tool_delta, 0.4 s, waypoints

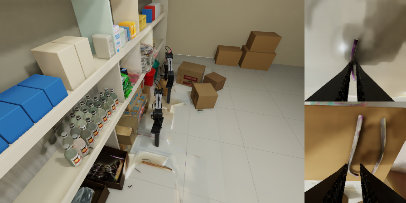R 222 1215 2020, 0 100 0, 25 0 97, 31. L 74 1353 1277, 0 100 -2, 25 2 97, 14. Camera 1370, 0 64 77, 100 0 0

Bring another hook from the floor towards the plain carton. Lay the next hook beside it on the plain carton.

R505516473499501500520 L504523478498500500520
